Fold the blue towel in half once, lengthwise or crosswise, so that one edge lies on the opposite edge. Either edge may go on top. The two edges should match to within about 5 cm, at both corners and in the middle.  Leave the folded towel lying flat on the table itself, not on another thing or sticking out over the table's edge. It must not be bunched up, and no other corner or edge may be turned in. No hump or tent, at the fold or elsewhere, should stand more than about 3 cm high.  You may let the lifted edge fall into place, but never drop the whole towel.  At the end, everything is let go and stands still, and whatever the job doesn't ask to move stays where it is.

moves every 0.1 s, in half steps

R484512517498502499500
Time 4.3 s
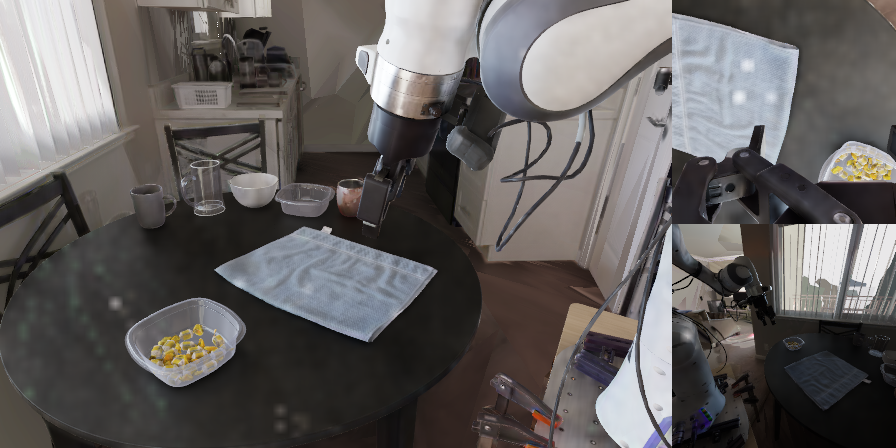C524 R516558381491593534459528413089e633466329

R468524536494504500500
R451536555492506499489
R437544569488506497489
R431546573488506497491
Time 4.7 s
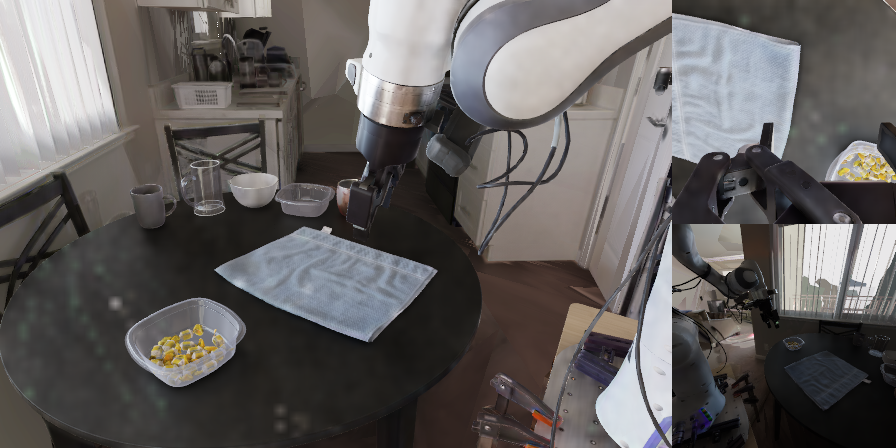C524 R512563387492595531456525414078e626463332

R425550575486504496493
R423550576488504497493
R424550572488504497494
R424550572488502497493
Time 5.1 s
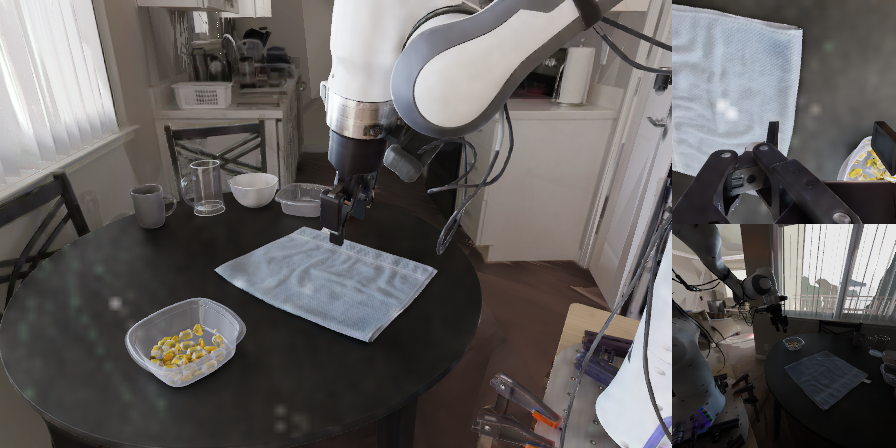C524 R504570396494596526453520414070e610459342

R424552572488502497493
R427550571488502497494
R428554574490502498493
R428556574490502498493
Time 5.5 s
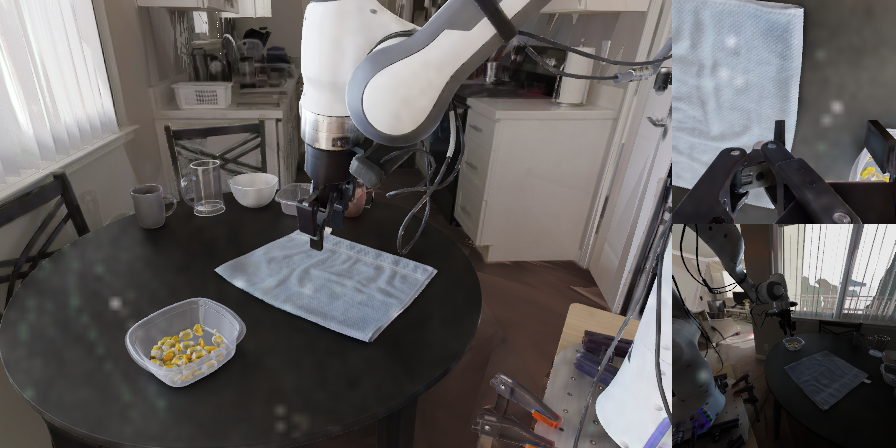C524 R496578405496598520450515415059e597459353

R429558572490502498495
R430560570490504498495
R430564570490504498495
R432562569490502498495
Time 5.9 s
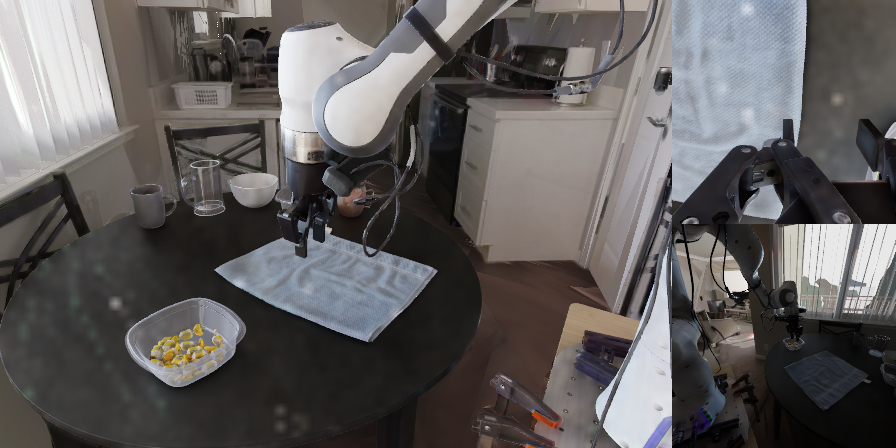C524 R488587413498599514448511416051e585463365

R432566569489502500500
R435570568489502500500
R437570567491502501500
R439574563491502501500
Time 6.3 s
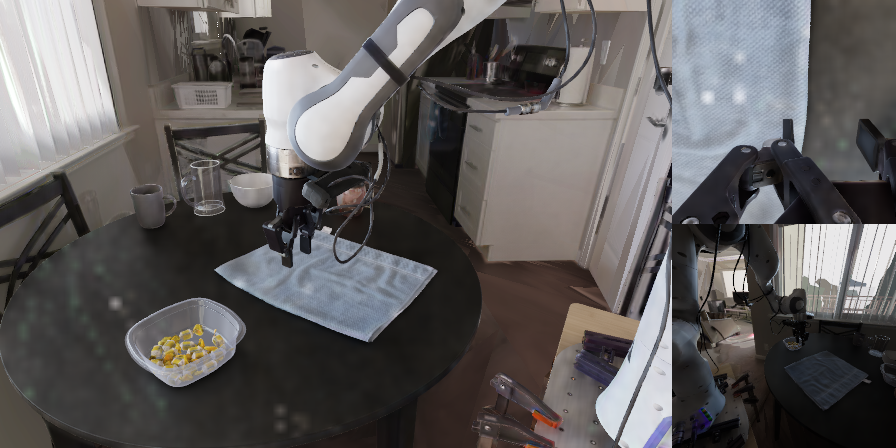C524 R482597421499600509445507417051e575469375

R440576560491502501500
R445574555491502501500
R453554545494500500500
R460548538494500500500
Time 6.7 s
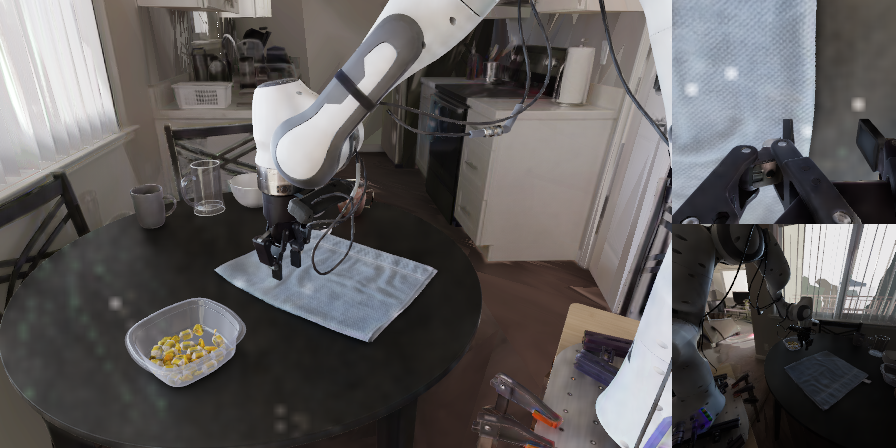C524 R476607427500600504443504418051e567477383

R467540532
R473534528496500500500
R479530524
R482526523496500500500
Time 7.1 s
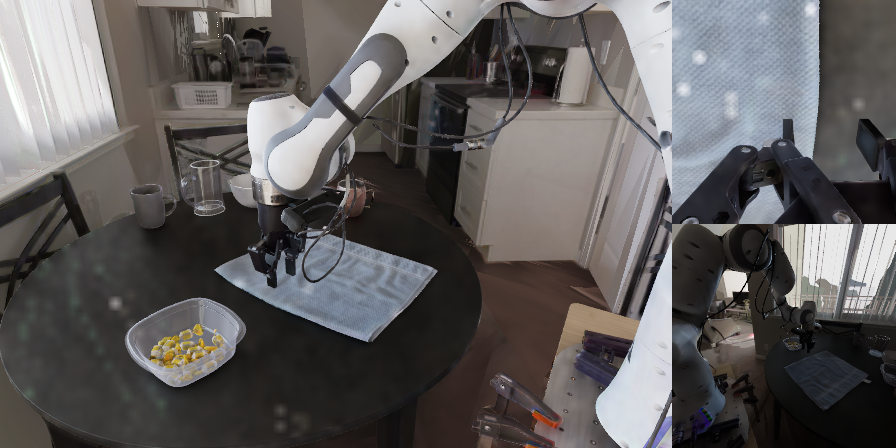C524 R473613430500600502442502419051e564482387

R483520521
R483518519
R484516517496498500500
R487516516
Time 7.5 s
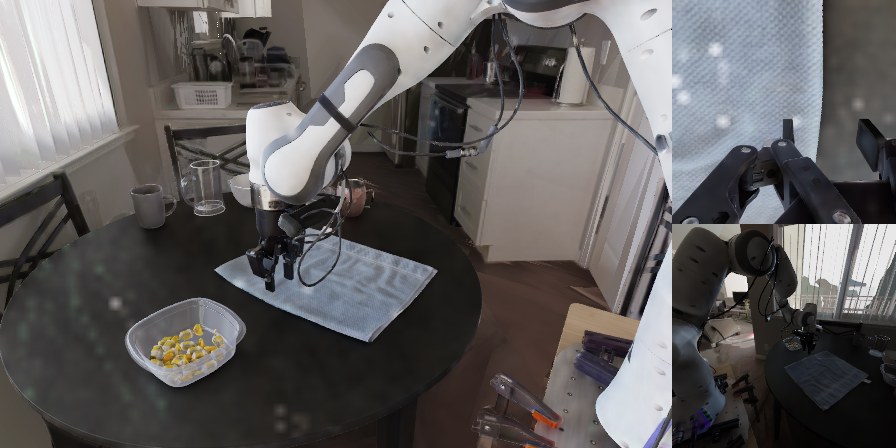C524 R472616431500600501441501419051e562484389

R488514514
R490508513
R491504511
R494498510
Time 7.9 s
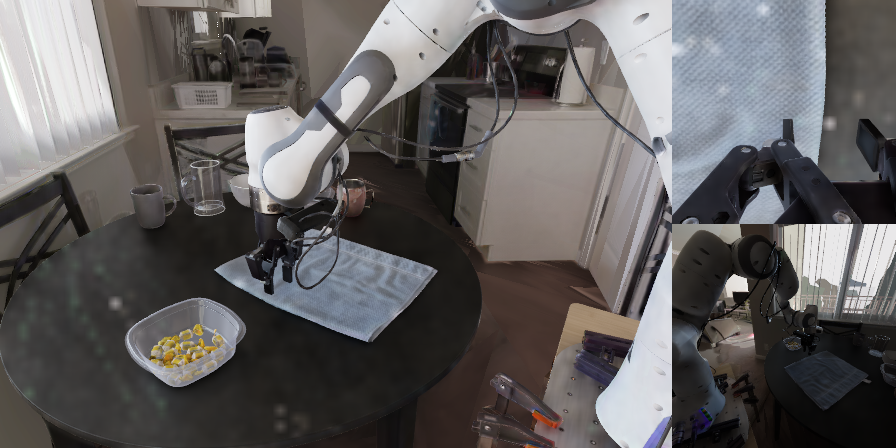C524 R471618432500600501441501419051e561486390

R494496508
R494496508
R497496507
R498498506
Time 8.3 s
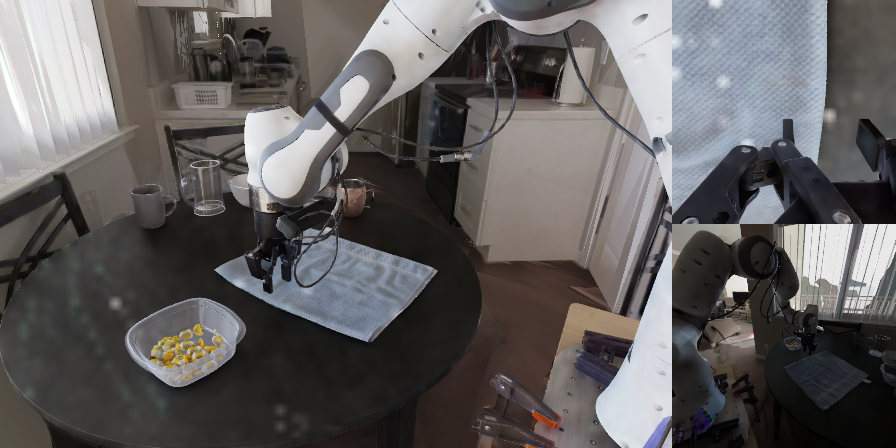C524 R471617432500600501442501419051e561486390

hold
hold
hold
hold
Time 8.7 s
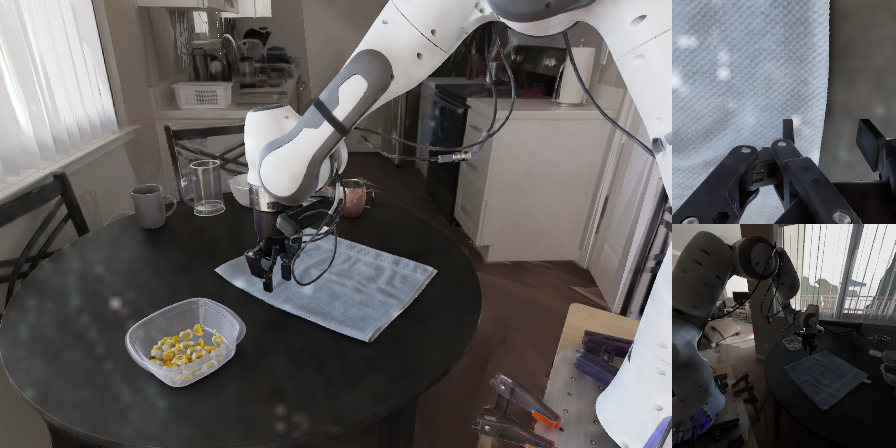C524 R471618433500600500442500419051e560487391

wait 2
R499520497
R498538495
R496548494
R493550497
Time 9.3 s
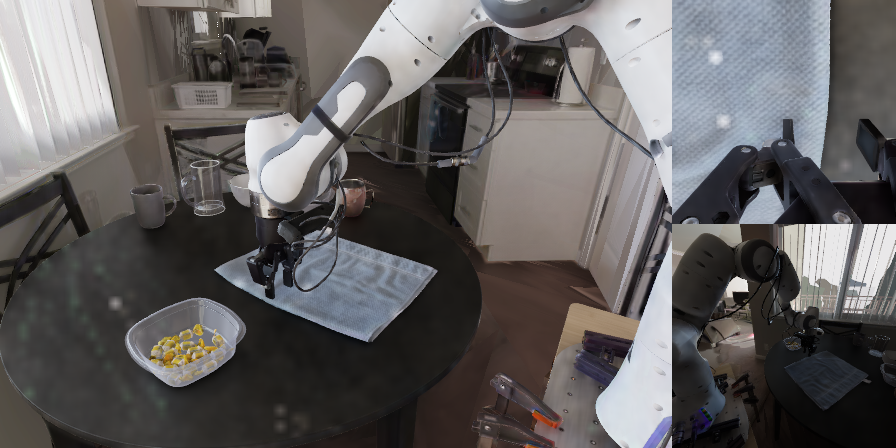C524 R472622432502600498442500419051e559488392

R488544502
R490536504
R489528506
R489522506505502504500
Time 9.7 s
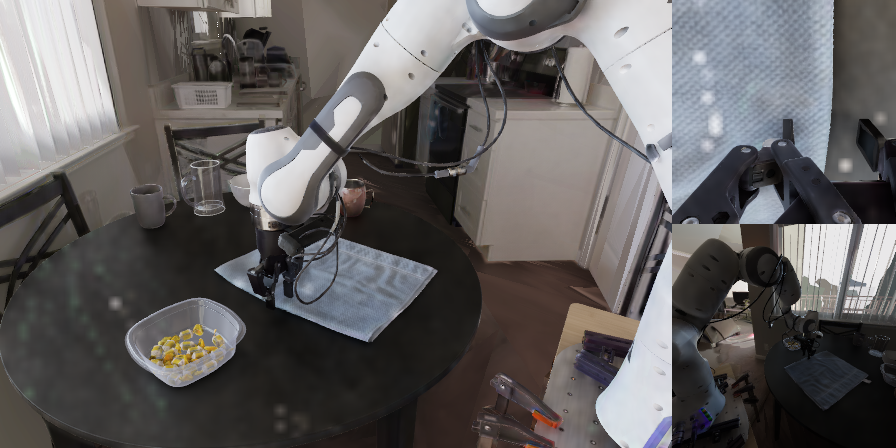C524 R472627431502600497442499419051e558491393

R489520506506500502500
R491520507506500502500
R491522507506500502500
R491518507506500502500
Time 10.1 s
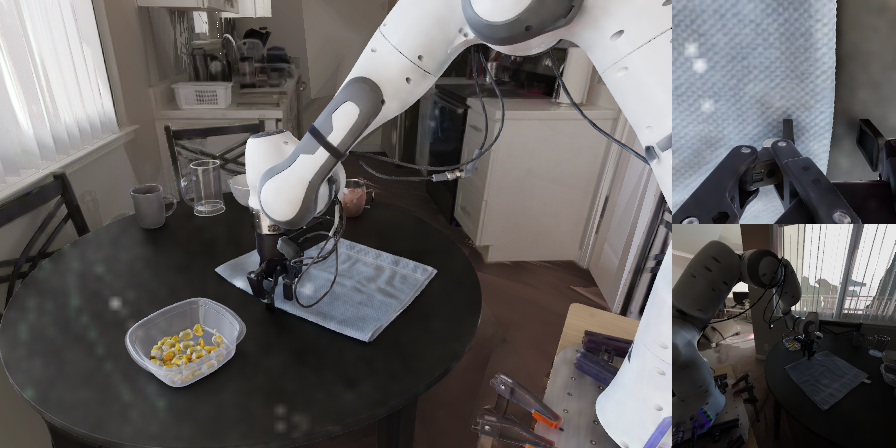C524 R471629431502600497442499419052e557492393

R491518505506500502460
R491518505505500504460
R494518504505500504460
R494522498506500502462
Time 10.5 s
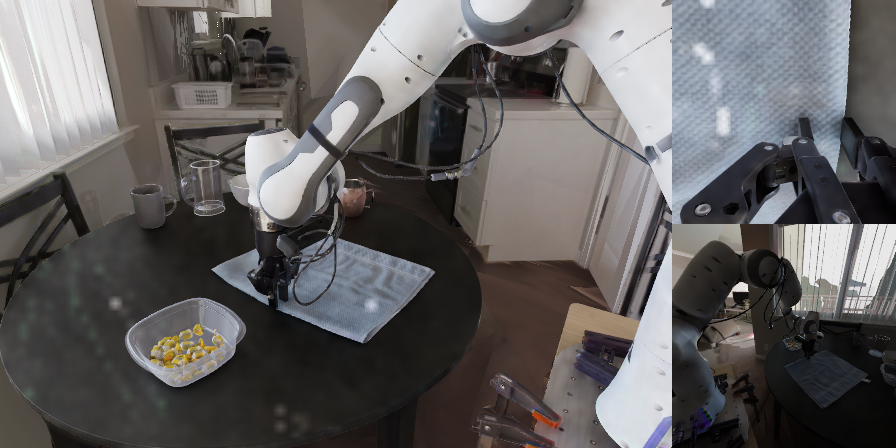C524 R470628433501600498442499419023e557493393

R499524493504500502472
R502524496504500502482
R504524502504502502491
R504522502504502502491
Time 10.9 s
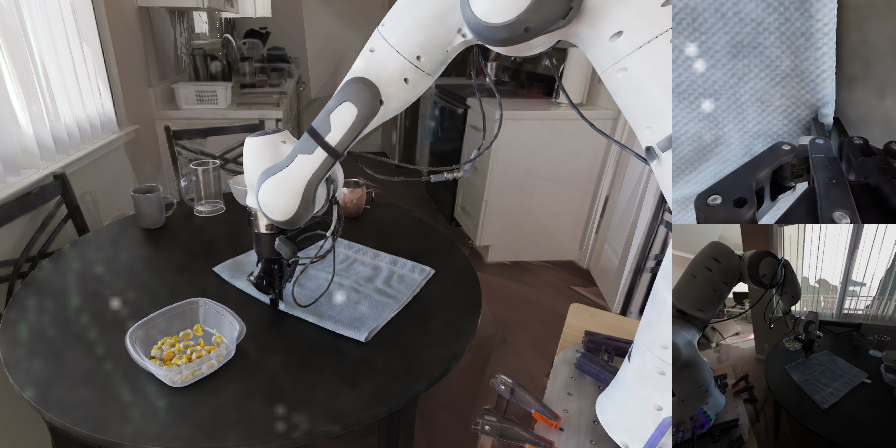C524 R470628432501600498442499418009e556493393

R504522502504502502491
R504522502
R504522502
R504522502
R504522502
R504522502
R504522502
R504522502
R504522502
R504522502
R504522502
R504522502
R504522502
R504496502
R504470502
R506426502
R507384503
R513348505
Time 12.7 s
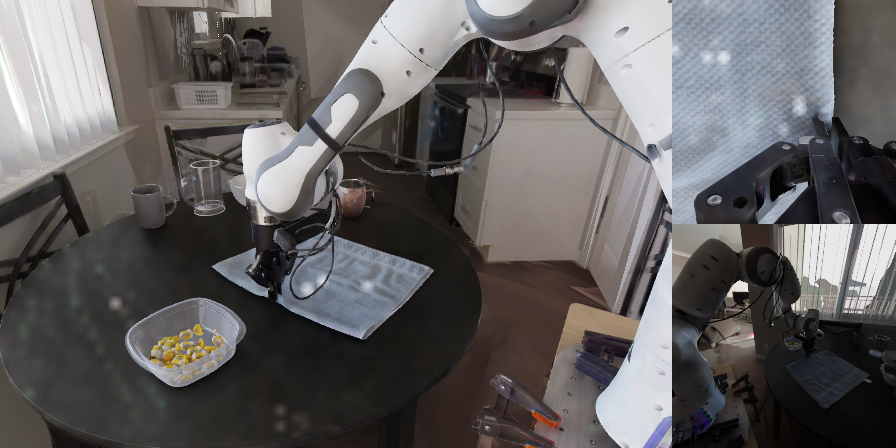C524 R469622433500600499442500419009e558490392

R520328504
R529326508
R538332514
R550348525
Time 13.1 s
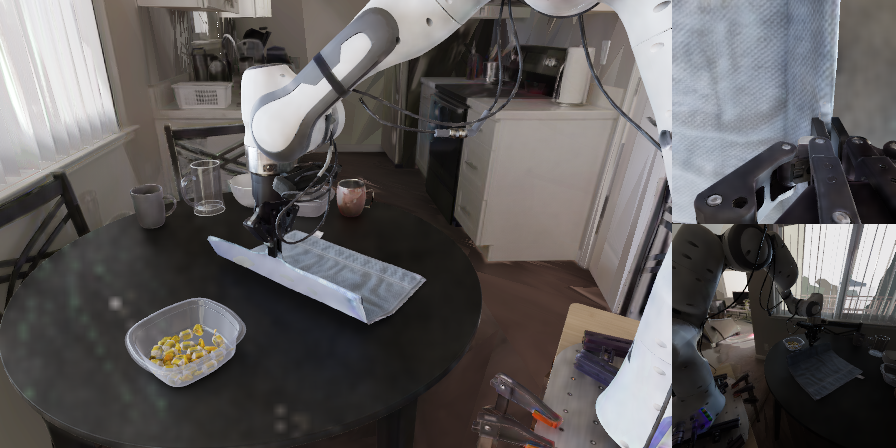C524 R470599437500600500441500419009e566480387

R558358537
R566376554
R572390567
R570416570
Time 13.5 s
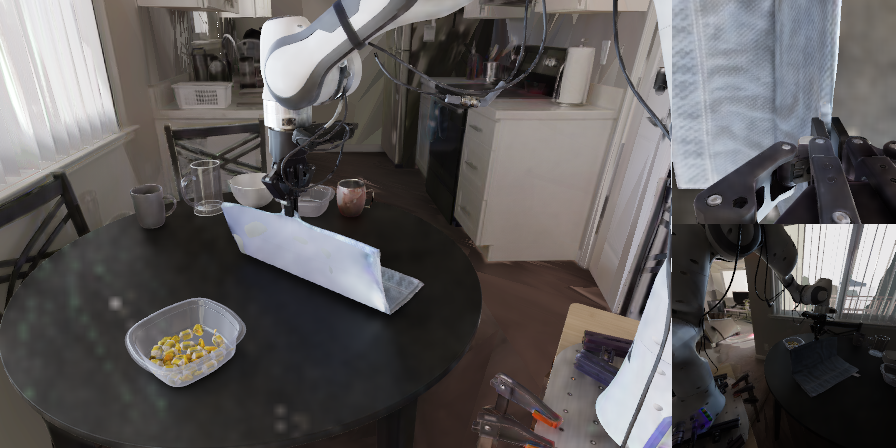C524 R479582447500600500441500419009e573474385

R568438570
R562456565
R558476563
R558488563
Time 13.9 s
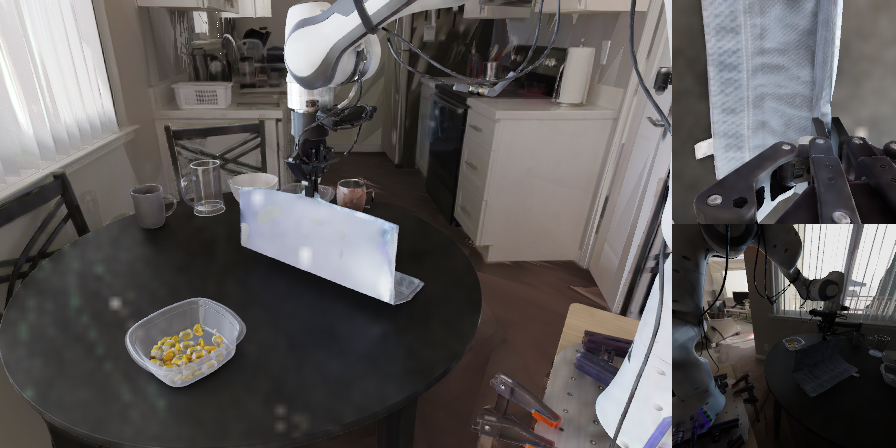C524 R488578459500600500441500419009e577473387

R556494562
R553506565
R550518566
R544526566
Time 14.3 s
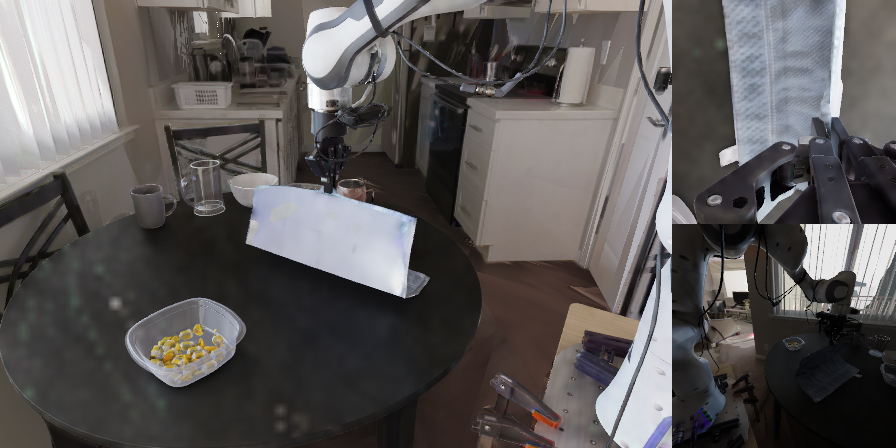C524 R498580469501600500441501419009e579474390

R541536567
R536542569
R532542568
R531548567
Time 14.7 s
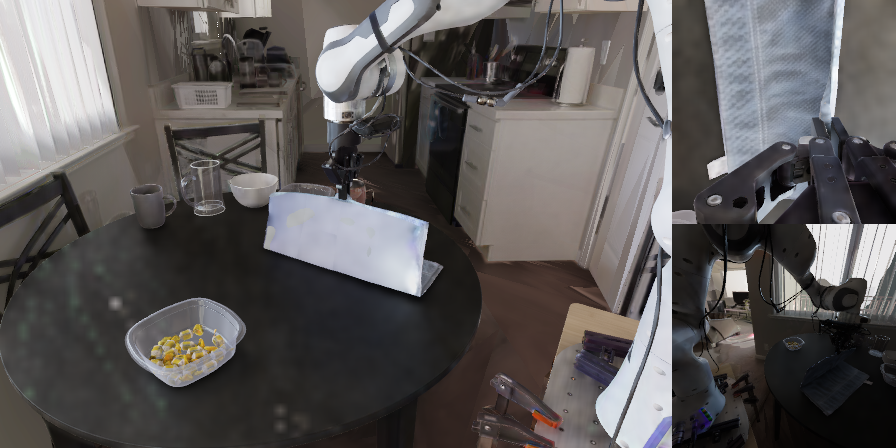C524 R505587478502600499441500419009e579477395

R531552567
R528556564
R525562560
R525566560
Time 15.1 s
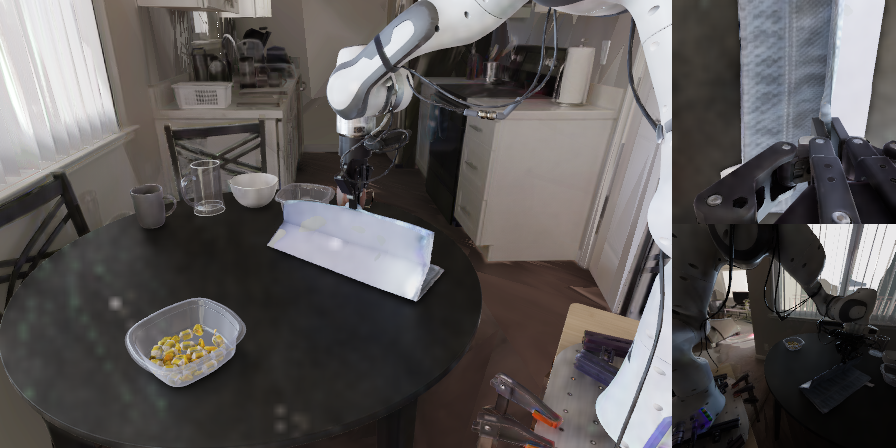C524 R512597486502600498441500419009e579482401

R523564559
R522566557
R518568555
R515566552
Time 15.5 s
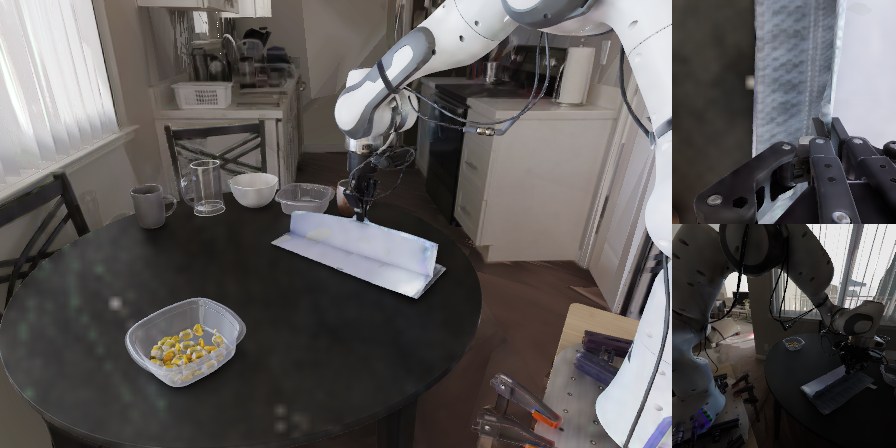C524 R516607493501600498441499419009e578488407

R508550538
R502560527
R499558519
R498546521
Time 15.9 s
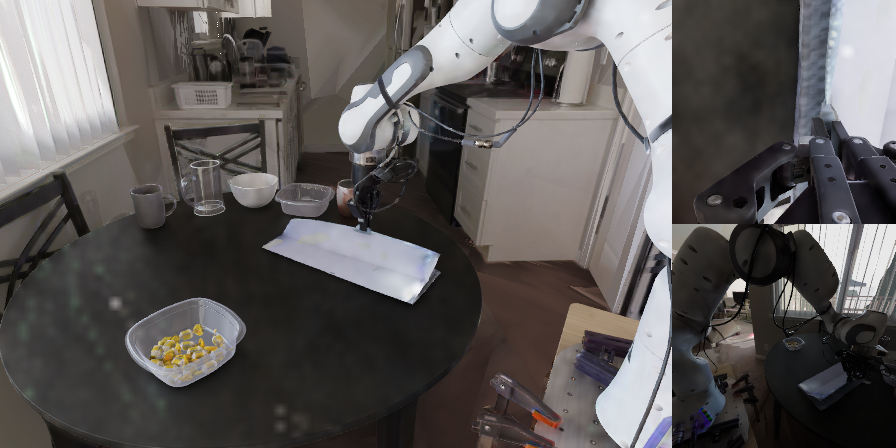C524 R518616496501600498441499419009e577492411

R499532523
R501520524
R500512522
R500508522
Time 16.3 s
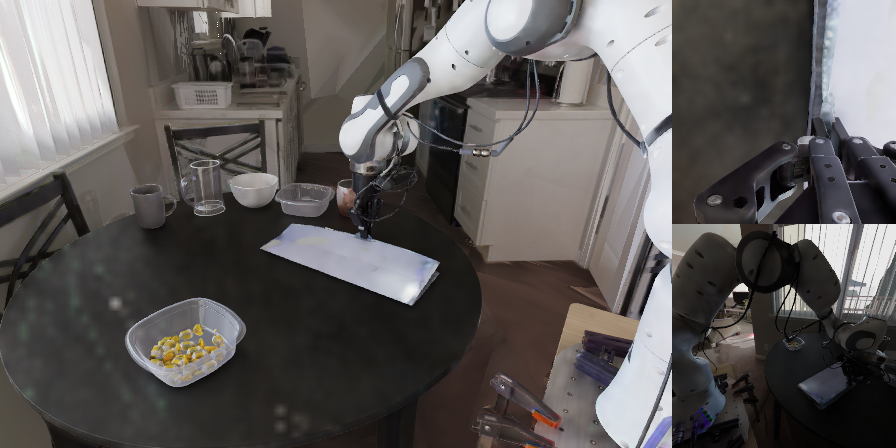C524 R519621497501600497441498419009e577496413

R500508522
R502508522
R502508522
R500502520
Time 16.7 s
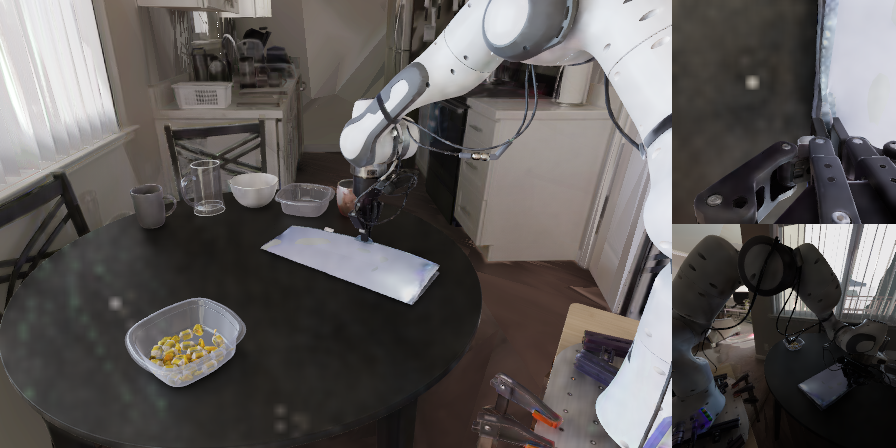C524 R519623498501600497441498419009e577497414

R499498517
R498494516
R498492514
R498490514
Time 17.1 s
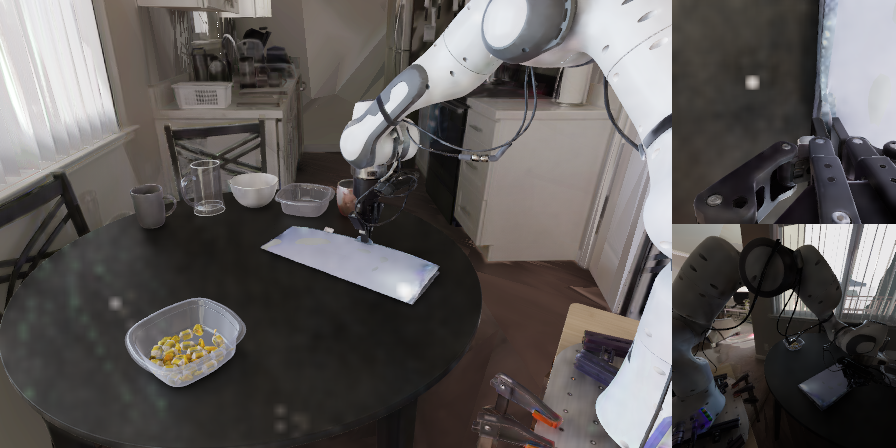C524 R519624498501600497441498419009e576498414

R498490514
R499492513
R501494509
R501496503
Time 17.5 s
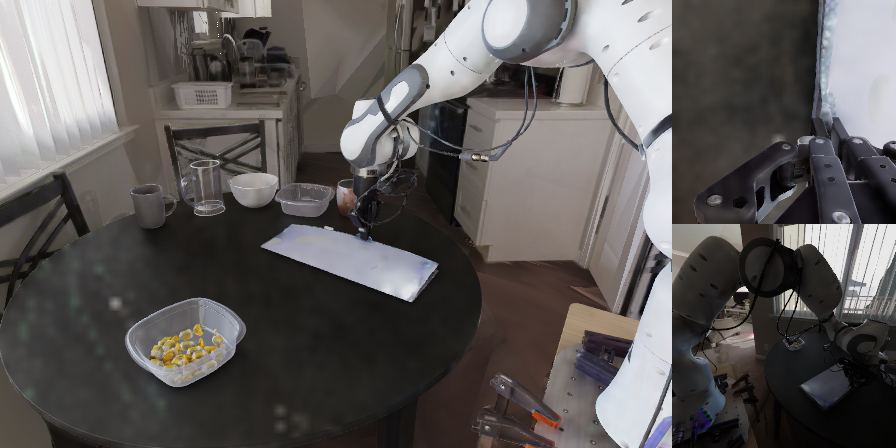C524 R519623500500600500441500419009e577498414

hold
hold
hold
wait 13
R503498499500500500531
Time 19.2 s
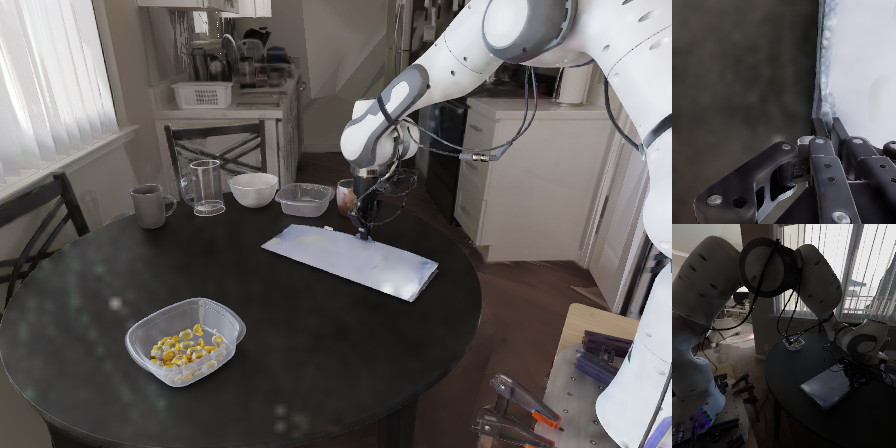C524 R519623500500600500442500419010e577498414

R501498498500500500531
R500498500500500500530
R500498500500500500520
R500500500500500500510
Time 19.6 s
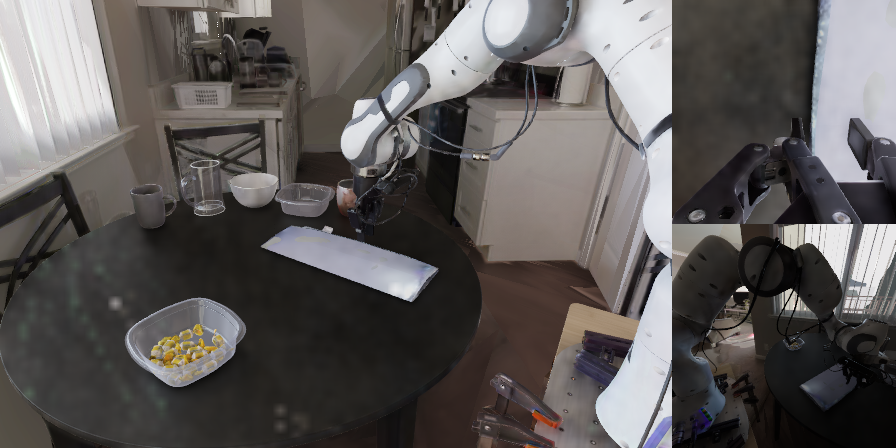C524 R519623500500600500442500419040e577497414

hold
hold
hold
hold
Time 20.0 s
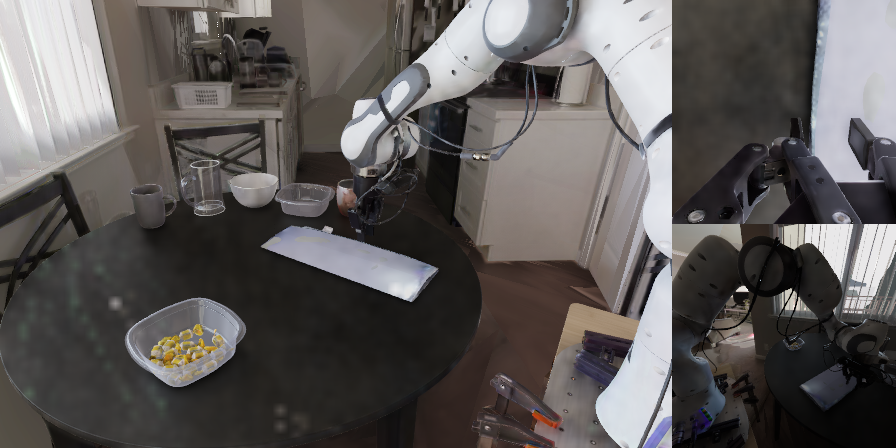C524 R519623500500600500442500419040e577497414

hold
hold
hold
R501476503500500500510
